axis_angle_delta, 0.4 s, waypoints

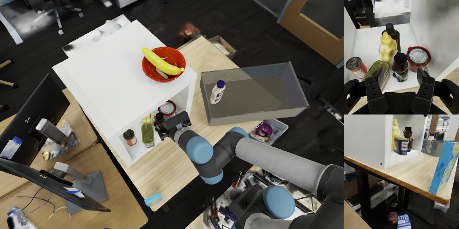R 501 120 248, 73 -12 -68, -17 -99 0, 57. Camera 191 358 1106, 34 -29 -89, -64 -76 0

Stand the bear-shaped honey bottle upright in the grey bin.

position: 7.8 -1.3 -6.8; rotation: 0.40 -0.74 0.54 0.2; gripper: 5.8
